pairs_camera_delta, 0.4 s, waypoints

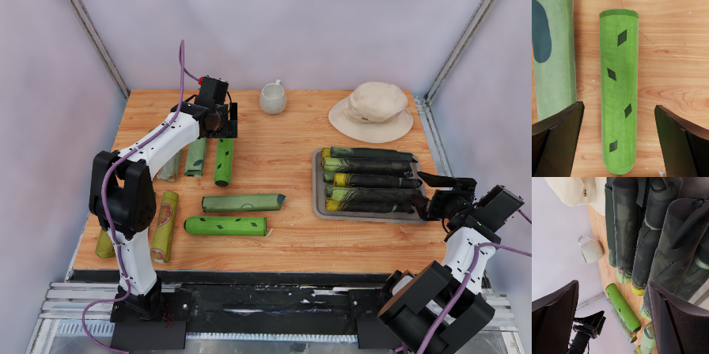R 409 25 800, -3 -49 87, -1 87 49, 64. L -139 -137 928, 2 -17 98, 100 0 -2, 67. Camera 859, -2 -51 -86

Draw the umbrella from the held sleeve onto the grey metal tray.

done
